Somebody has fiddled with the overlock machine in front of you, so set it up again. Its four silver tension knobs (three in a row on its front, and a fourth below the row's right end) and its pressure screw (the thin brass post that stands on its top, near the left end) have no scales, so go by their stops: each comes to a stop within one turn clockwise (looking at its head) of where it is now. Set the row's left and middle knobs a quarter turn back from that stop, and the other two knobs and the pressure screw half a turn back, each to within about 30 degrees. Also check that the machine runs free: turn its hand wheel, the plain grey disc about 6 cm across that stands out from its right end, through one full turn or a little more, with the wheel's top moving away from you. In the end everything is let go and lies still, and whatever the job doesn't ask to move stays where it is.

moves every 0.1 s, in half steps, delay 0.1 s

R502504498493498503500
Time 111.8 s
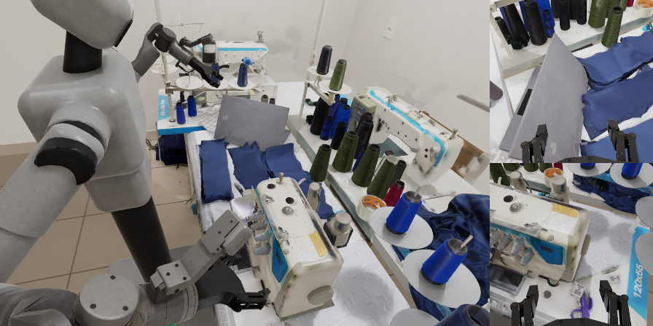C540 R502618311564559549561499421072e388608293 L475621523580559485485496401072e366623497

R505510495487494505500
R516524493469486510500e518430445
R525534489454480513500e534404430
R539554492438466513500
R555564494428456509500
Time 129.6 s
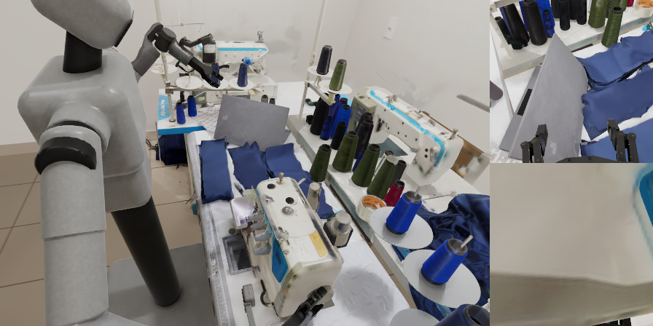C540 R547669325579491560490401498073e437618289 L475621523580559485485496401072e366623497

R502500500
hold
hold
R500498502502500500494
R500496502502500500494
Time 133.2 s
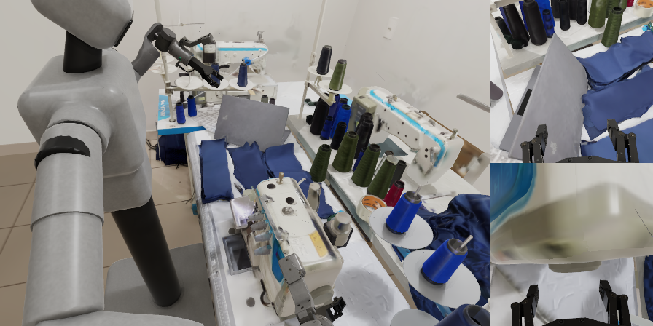C540 R542668316533575558583448520072e447592278 L475621523580559485485496401072e366623497

R435516469526492457500
R426506472531494433494
R407504467534498417494
R385492485531504406488e406552498
R388488496525504422488e412548499
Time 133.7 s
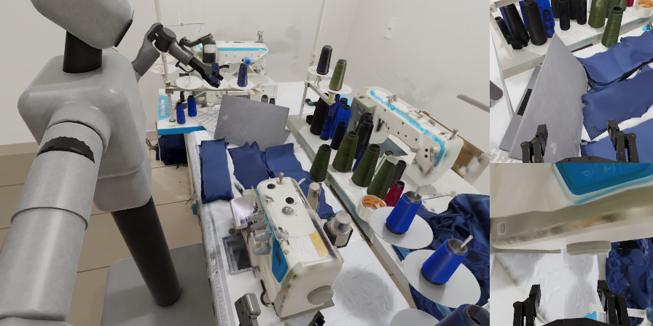C540 R534670310556546568554417512066e437587274 L475621523580559485485496401072e366623497

R361478507522508411488e385566510
R348464532504520407488e364542511
R344458556489534410488e344534521
R365454583472540432488e345510527
R398452594460548450488e357502538
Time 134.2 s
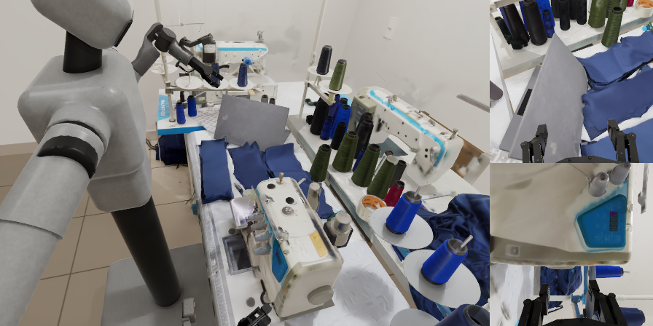C540 R509665316581500558493401511044e414597276 L475621523580559485485496401072e366623497

R434450604452548465488e389500539
R457456613448546474488
R498464612452534483490
R532474605457526491494
R549480564477512493500
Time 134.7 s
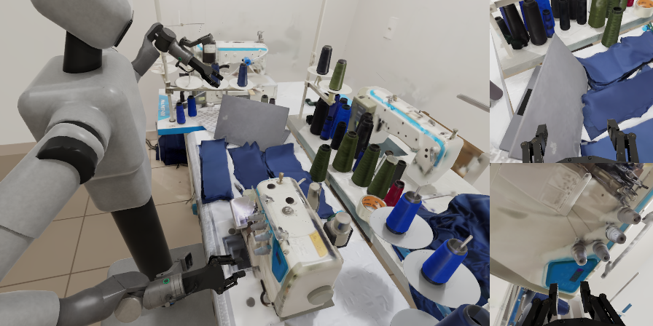C540 R499658340596499528482422559026e395600284 L475621523580559485485496401072e366623497

R550488531497502495500e508542518
R537494510e494528519
R520498500
R508498502
R504498501
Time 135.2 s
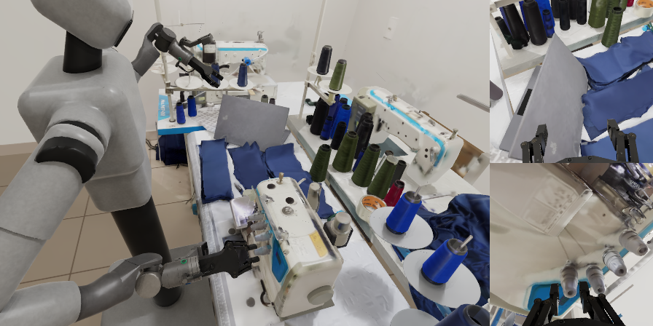C540 R507656347597498525482425564024e397608286 L475621523580559485485496401072e366623497

hold
hold
R502498500498500500495
R502498500498502500495
R502496498514500503492
R500496498529500506492
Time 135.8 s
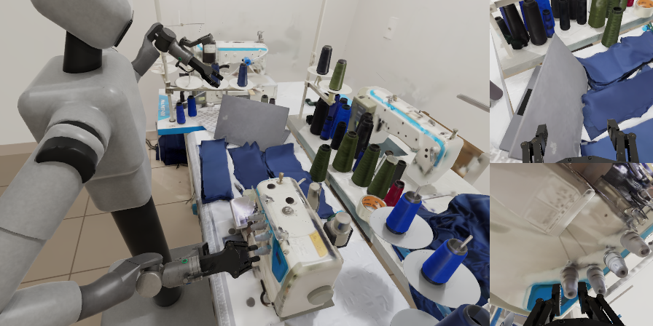C540 R508656347597498525482424563020e397608287 L475621523580559485485496401072e366623497

R501496496560500515492
R501498494587498523493
R499498496597498525495
R499500496595500525495
R501500496595500525506
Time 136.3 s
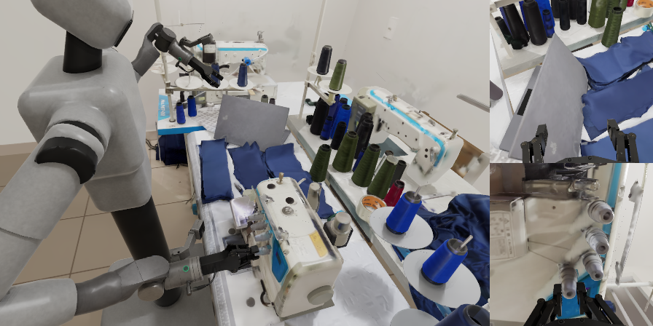C540 R508656347597498525498400500018e393609289 L475621523580559485485496401072e366623497

R500500498597498525500
R500502500597498523500
R498500502595498523500
R500500502597498525500
R499500504597496525500
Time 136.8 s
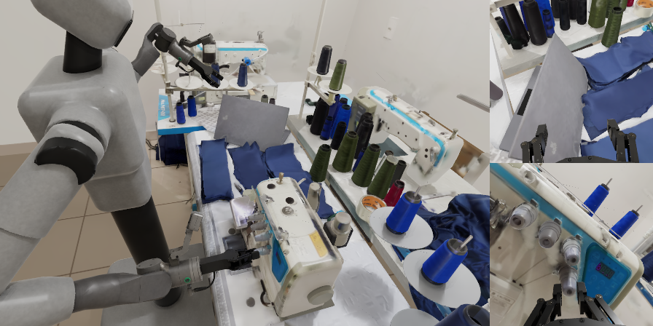C540 R508656347597498524519442421018e390610293 L475621523580559485485496401072e366623497

R499498506597496523500e501506504
R500498508595496523500e508506500
R501496506595498523500
R501496506592496520500
R501494504555496512500
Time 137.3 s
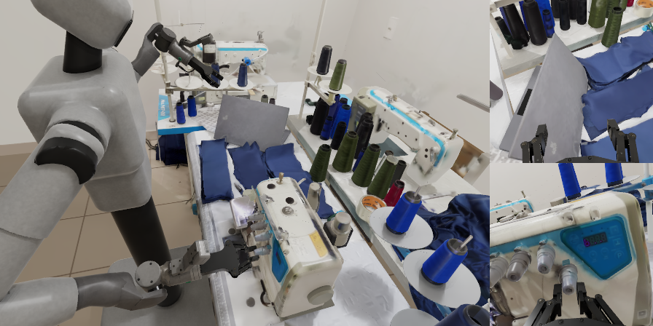C540 R507657347597499524523531408017e392611292 L475621523580559485485496401072e366623497

R502494502557496512500
R502496500580498519500e505498495
R502496498559498513500e495502503
R503496497537500508500
R503496497531500507500
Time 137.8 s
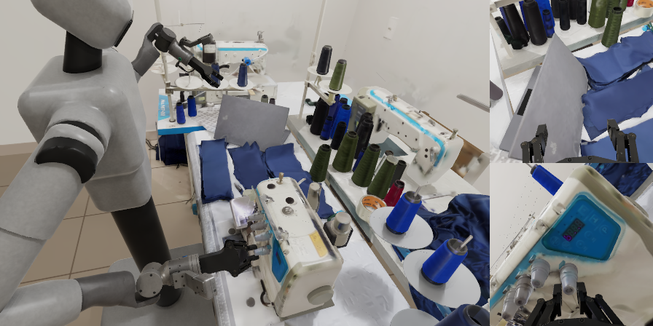C540 R507657348597499526518576438018e396610289 L475621523580559485485496401072e366623497

R503498497518500504500
R501498496
R501498496
R501498496
R501498496
R501498496
R501498496
R501498496
R501498496
R501498496
R501498496
R501498496
R501498496
R503496497485502495490
R505494495469502491490
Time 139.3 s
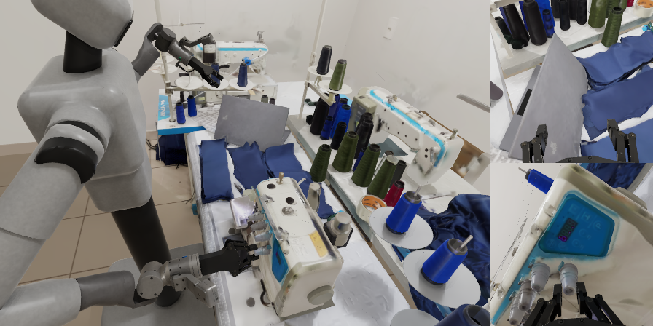C540 R507656348597499526516582445018e395610289 L475621523580559485485496401072e366623497

R504494493432502481490
R504494493411502475490
R504492493437502480490e488504510
R504492493435502480490e468510524
R504492493448504485490
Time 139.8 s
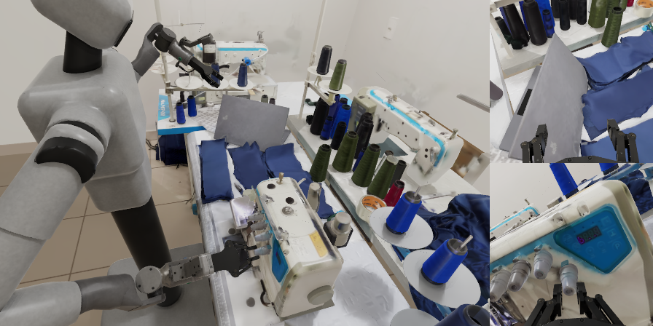C540 R507657347596499527525537411018e395609289 L475621523580559485485496401072e366623497

R506492491435504480490
R505492495411504475490
R503492495439504480490
R503490497437504480490e471510529
R504492501407504474490e471508530
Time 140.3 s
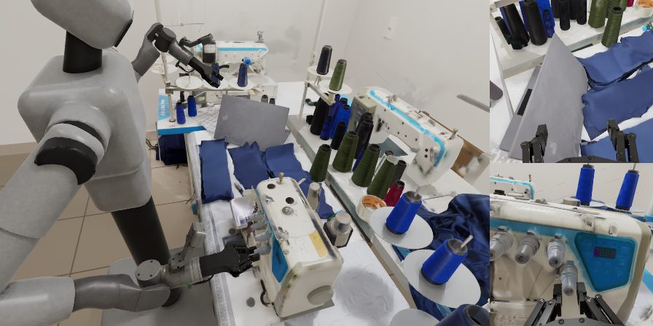C540 R508657347597499526525474407017e389611294 L475621523580559485485496401072e366623497

R504492501396504471490
R501492504396502471490
R501494506393502473490
R501494506393502473490e500500500
R500494508393502473490e505498495
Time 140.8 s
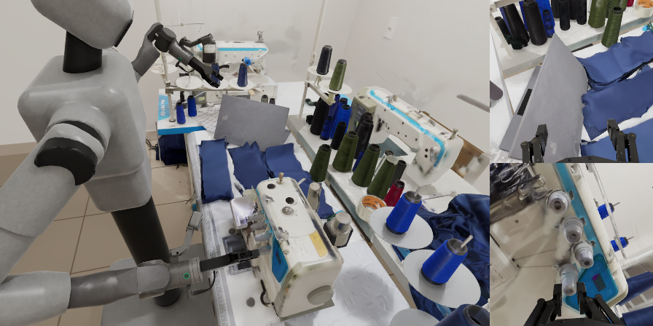C540 R508656346597498524506405470017e385611297 L475621523580559485485496401072e366623497

R500498508395502473490
R500498508395500473490
R503500507424498481490
R503502507455498488490
R503502505480500496514
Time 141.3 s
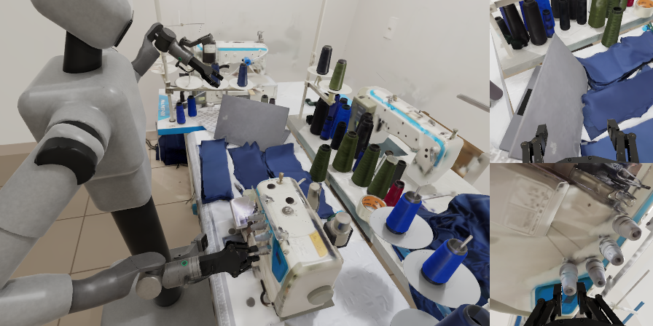C540 R508656346597497524485415551017e388610293 L475621523580559485485496401072e366623497

R503502505494500499507
R501502504500498500505
R499502504
R497502503
hold
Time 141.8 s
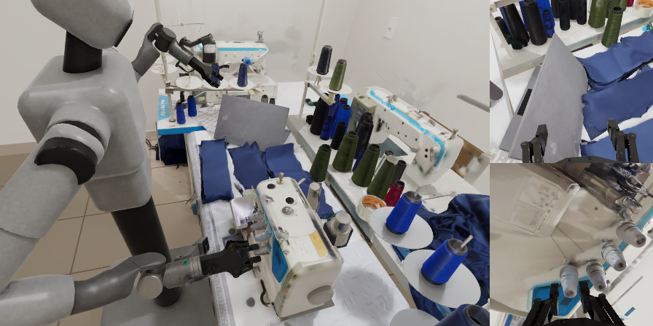C540 R508656346597497525484418555025e389610293 L475621523580559485485496401072e366623497

R490502500496500499500
R480502498
R474498498492500498500
R471490504490500498500
R481476514490500498500
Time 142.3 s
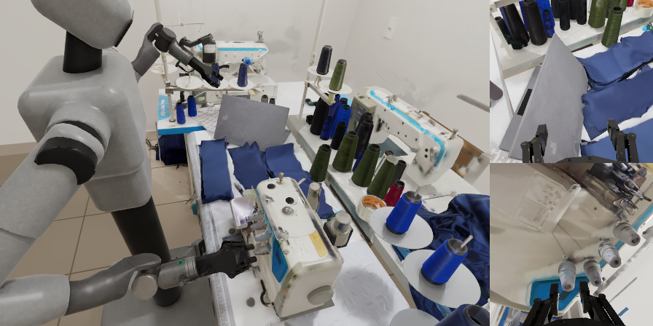C540 R505655346597497525482421559025e388609293 L475621523580559485485496401072e366623497

R489468522490500498500
R499466524493500496500
R506472522495500497500
R517484516
R524492511
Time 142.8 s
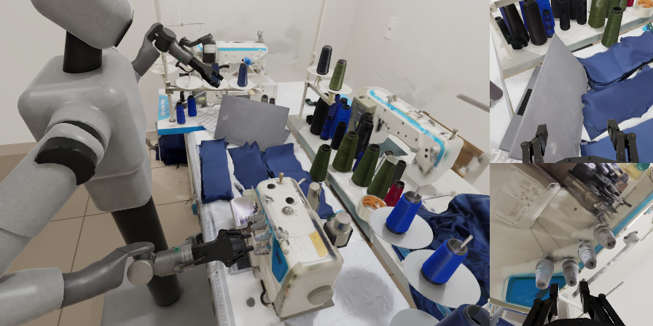C540 R504649350597497525481426565025e387607292 L475621523580559485485496401072e366623497

R523496507
R519500506
R512502503
R504502501
hold
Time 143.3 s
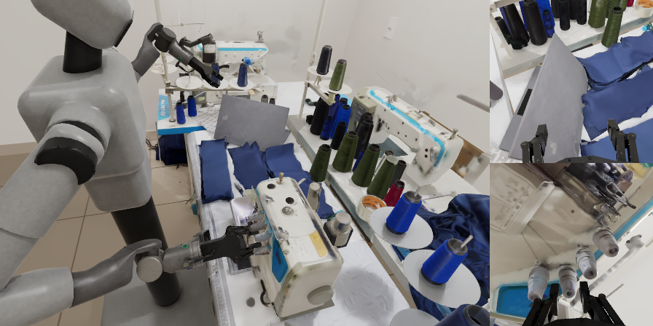C540 R508648352597496525481426565025e389610293 L475621523580559485485496401072e366623497

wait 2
R500500502502498500495
R500500502502498500495
R500498500513498505492
R500498498527498508492
R501496496562498516492
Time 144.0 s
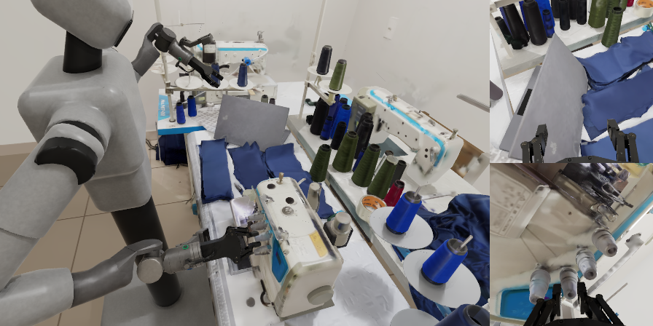C540 R508648352597497526482421559018e389610293 L475621523580559485485496401072e366623497

R501496494589498524493
R501496496597498525495
R501498496599498526495
R501498496599498526506
R501500496597498525500
